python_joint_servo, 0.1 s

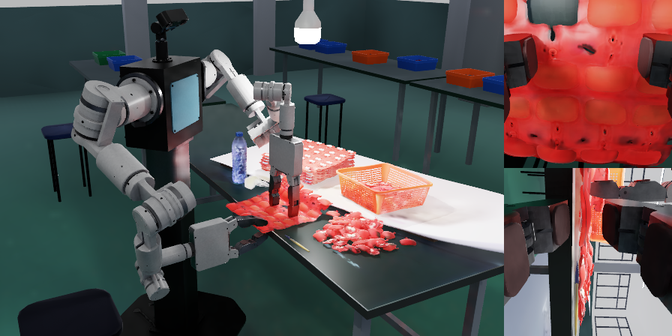R joints 156 -69 118 -94 105 -78 -122, 399 -54 13, 60 80 0, -1 0 100, 41. L joints -134 -103 151 -97 -40 124 -134, 423 107 25, -2 1 -100, 79 -62 -2, 102. Camera 946 -1677 865, -32 88 -34, 94 34 0
right.servo_j([2.722, -1.207, 2.058, -1.636, 1.825, -1.360, -2.131])
right.gripper.move(0.041)
left.servo_j([-2.332, -1.790, 2.635, -1.691, -0.702, 2.164, -2.346])
left.gripper.move(0.102)

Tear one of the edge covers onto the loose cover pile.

right.servo_j([2.725, -1.217, 2.067, -1.632, 1.837, -1.350, -2.132])
right.gripper.move(0.021)
